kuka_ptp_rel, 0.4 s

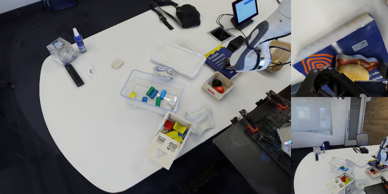R joints -19 48 0 -131 14 196 -5, 494 -197 53, 24 -14 -96, 48 88 -1, 78. Camera 122 690 968, 45 -28 -85, -55 -84 -1

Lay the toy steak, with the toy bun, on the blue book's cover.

PTP_REL {A1 0.38, A2 -0.22, A3 -0.71, A4 -0.22, A5 -2.01, A6 -0.16, A7 2.00}
GRIP(37.5)
